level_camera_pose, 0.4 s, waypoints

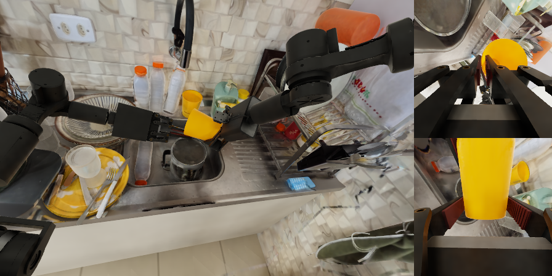R 107 430 423, -24 83 51, 29 -44 85, 74. L 28 451 416, 96 24 14, 10 -76 64, 8. Camera 721, 15 73 67, 98 -21 0
R527607356476583551529456585074 L507613354596524514510424564008

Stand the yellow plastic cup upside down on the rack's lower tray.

R527607356476583551529456585066 L507613354596525513510424565030
